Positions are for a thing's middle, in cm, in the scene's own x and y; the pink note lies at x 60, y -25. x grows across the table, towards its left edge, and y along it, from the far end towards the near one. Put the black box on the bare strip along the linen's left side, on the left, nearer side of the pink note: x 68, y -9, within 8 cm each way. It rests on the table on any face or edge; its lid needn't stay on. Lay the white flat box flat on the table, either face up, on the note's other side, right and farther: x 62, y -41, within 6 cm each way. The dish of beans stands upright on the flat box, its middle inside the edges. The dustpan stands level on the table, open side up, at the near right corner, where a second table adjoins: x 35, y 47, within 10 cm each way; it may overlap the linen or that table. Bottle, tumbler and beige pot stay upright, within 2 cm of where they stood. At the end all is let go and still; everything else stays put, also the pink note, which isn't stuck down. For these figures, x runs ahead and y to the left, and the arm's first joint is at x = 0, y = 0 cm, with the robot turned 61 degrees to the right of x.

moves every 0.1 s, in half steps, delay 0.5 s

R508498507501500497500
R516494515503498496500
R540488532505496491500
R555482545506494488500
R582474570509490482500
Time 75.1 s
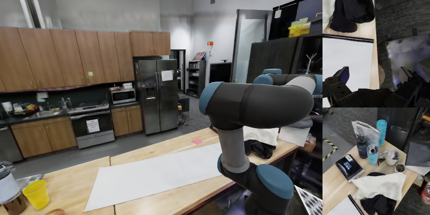C518 R643587424499600500535500406085

R597468582512488479500
R613464597512486474500
R615462598512488474500
R619462601511486472500
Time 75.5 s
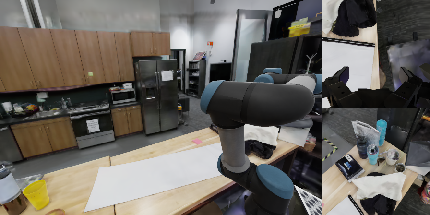C518 R648585427503600502536501407085

R618462599514486473500
R615464598514486473500
R613464597513488476500
R600468585511490477500
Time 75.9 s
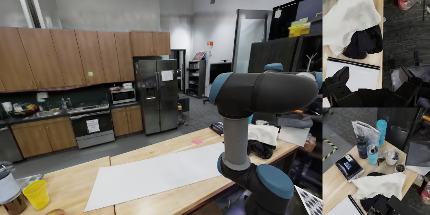C518 R666579442516598510543502410085

R589472575510490480500
R568480559507492483500
R557484550506492488500
R537492531503496492500
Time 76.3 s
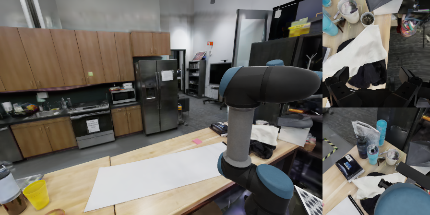C518 R687571460531593521551502414085

R526496521502496495500
R511500508
R504502505
hold
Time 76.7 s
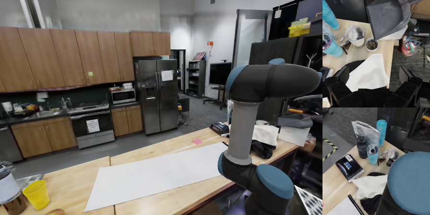C518 R702566474541587528556501417085

R500504500
R500504500
R500504500
hold
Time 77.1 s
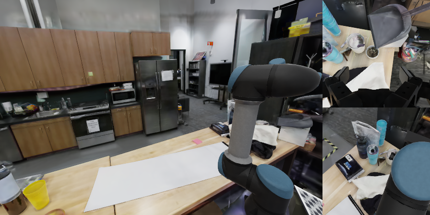C518 R706564477544585530557500418085

hold
R507506501496496500473
R514508502491492500473
R536514505478480500474
R553518508469472499489
R577528512455460499500
R590532512450454497500
R600536514444446498500
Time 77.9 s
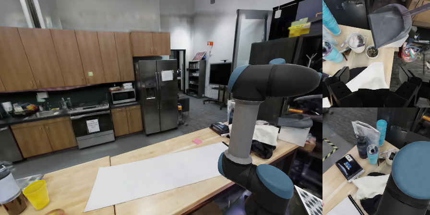C518 R707565477543585530558499419077

R602534514441444497500
R603536515439444498500
R602536514441446497500
R603534515441446497500
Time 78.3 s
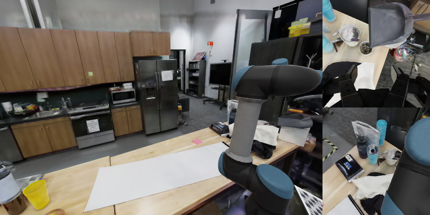C518 R717569479539590519573483433058

R603536515441446497500
R603534515441444497500
R601536516442444499500
R599534517442444499500
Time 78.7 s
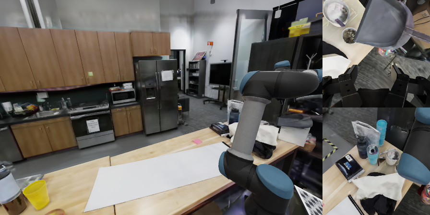C518 R735575482537593498589464472058

R600536519441446497500
R592534516445450497500
R583530516451454499500
R566522513462464498500
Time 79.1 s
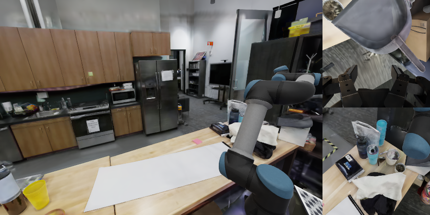C518 R754581484543588479590461518058

R554518512469470499500
R536512505479482499500
R524508504487488500500
R510504502495496498500
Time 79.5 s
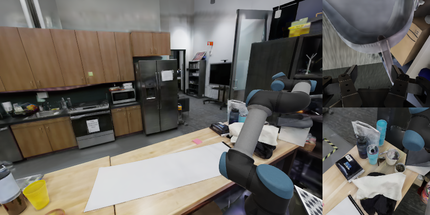C518 R771587487553577465577473558058

R505502502
hold
hold
hold
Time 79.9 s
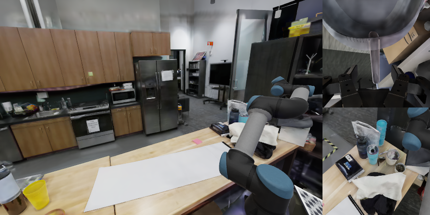C518 R780590488560570461566485574058

hold
R505506497
R510512493
R524528484499500503500
R533540476497500504500
R543550469495500504500
R544554468
R540550472497500504500
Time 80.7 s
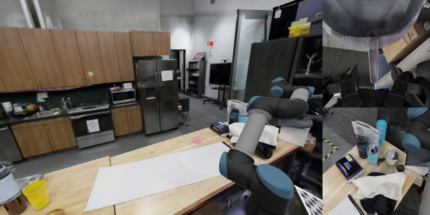C518 R781591488561569461564486575058

R533544476
R521528483
R515518489
R506510495499500503460
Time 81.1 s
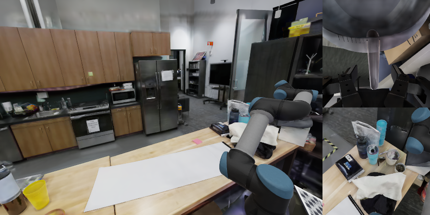C518 R787598484559570460565488575058

R505508497499500503460
R502504499499500503460
R502504499500500500460
R499502498500500500473
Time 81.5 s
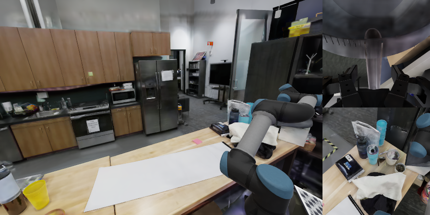C518 R792604480559570459565490575058

R500502500500500500477
R494490496500500500477
R490480494500500500477
R477452484
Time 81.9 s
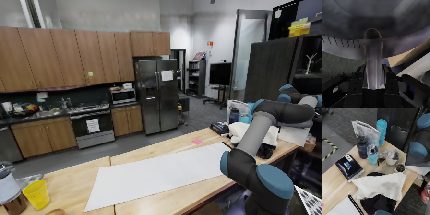C518 R793605480558570459565491575025

R467428478
R463418473
R466424476
R475444485
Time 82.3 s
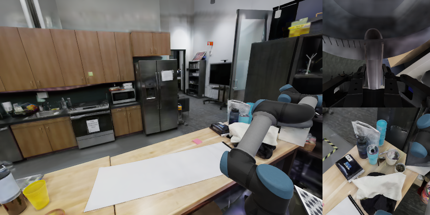C518 R792605479558570459565491575024

R482458491
R491476495
R495484498
R496490500
